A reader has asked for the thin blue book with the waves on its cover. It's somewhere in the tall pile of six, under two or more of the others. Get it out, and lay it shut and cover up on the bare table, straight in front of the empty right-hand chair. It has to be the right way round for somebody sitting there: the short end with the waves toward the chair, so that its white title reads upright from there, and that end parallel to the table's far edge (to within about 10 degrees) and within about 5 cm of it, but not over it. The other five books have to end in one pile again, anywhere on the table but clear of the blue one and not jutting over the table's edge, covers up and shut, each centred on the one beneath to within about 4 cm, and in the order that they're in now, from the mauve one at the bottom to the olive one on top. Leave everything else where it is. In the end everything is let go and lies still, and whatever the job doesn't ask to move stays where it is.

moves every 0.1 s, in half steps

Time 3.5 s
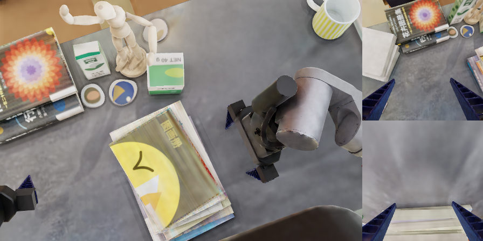C579 R529743278480598492541501409104e603682257 L415704260494584553600502509103e426680174

R502502496e501498503
hold
hold
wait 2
R482508491
R468518479
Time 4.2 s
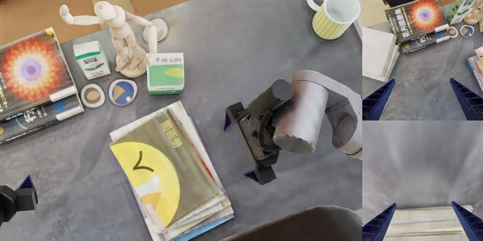C579 R527744276481598492540501409104e602682257 L415704260494584553600502509103e426680174

R460522473
R462522474498498499500e476508508
R466516478e480502512
R472512484
R477506488
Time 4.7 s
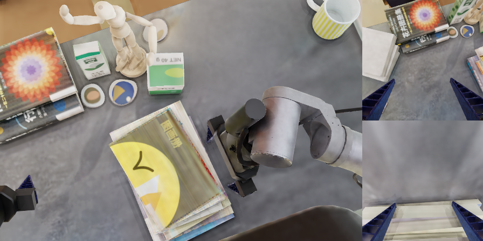C579 R519748270481598491541500409104e596684258 L415704260494584553600502509103e426680174

R479502489
R477502488
R474502484500498500500
R465500480e477500515
R453496473498494504500e469500516
